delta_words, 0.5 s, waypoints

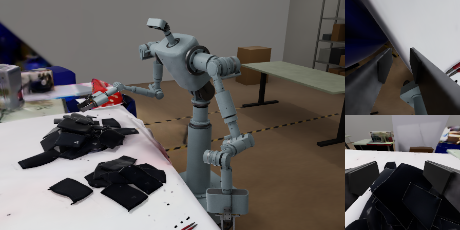R -610 653 1926, -80 34 -50, -53 1 85, 88. L 223 845 979, 8 100 -6, -98 9 20, 33. Base. Head 0 66. Camera 912, 0 34 94, 100 0 0

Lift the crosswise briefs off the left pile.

R right 0 close 1 L left 168 down 9 away 78 tipnear 2 cw 9 open 1 B500500500 E500500
